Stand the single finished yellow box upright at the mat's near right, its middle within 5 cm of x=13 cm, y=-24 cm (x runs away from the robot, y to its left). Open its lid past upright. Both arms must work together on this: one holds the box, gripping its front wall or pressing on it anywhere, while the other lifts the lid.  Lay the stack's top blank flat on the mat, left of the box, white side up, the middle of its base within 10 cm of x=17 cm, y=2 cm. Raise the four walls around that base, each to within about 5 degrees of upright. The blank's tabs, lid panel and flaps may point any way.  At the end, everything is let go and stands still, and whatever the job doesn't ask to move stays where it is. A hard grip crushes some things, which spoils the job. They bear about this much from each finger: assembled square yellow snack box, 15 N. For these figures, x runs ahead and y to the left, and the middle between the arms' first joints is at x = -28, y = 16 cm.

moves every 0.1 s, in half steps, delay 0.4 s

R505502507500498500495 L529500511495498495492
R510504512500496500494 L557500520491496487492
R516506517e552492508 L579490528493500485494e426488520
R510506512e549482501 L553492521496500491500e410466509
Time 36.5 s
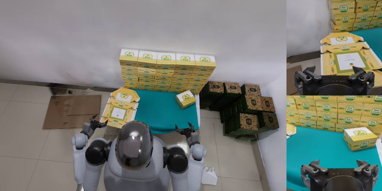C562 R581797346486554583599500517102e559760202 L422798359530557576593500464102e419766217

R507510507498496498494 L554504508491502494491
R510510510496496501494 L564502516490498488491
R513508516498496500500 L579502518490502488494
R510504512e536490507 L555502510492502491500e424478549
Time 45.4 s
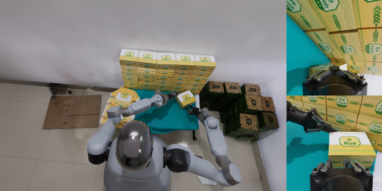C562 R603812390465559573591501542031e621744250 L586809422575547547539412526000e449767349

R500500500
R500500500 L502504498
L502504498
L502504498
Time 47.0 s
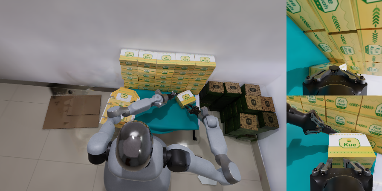C562 R603810391466559573591501542031e622745251 L586808422575546548539411526000e449766349

R492460510e514470508
R492460512e516468511
R490462512
R488462514 L500504498
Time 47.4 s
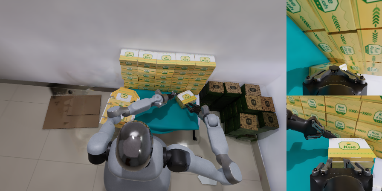C562 R602805392465559573591501542031e623743252 L586808422575546547539411526000e449766349

R487460519 L500504498
R486458523e514468522 L499504496
R488474514e513470516 L501506496
R493490505 L501506494
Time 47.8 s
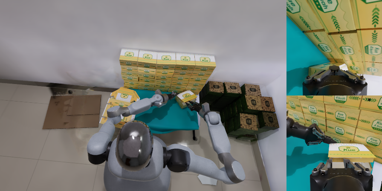C562 R602799394466559573591501542031e625739253 L586808422575546548539411525000e449766349

R494500499 L501508494
R494500499 L501508494
R494500499 L501508494
R494500499 L501508494
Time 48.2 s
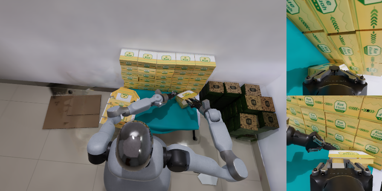C562 R600792397466559573591501542031e627734256 L586808423575546548538411525000e449766349

R494500499 L501508494
R494500499 L501508494
R514514489 L486496488498502500507
R534530477 L468486482
R557542479 L458478482
R562540486 L459466489
R568534505 L472468481
R569526521498504498500 L481474475501500496500
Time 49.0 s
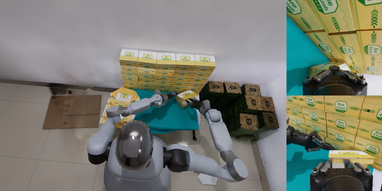C562 R601794396465558573590501543031e627734255 L584808421575547547539412526000e447766349

R555514524 L489482476
R552512527 L486486478502502498500e472494501
R559518530 L485486474e470494502
R554514528 L486484480
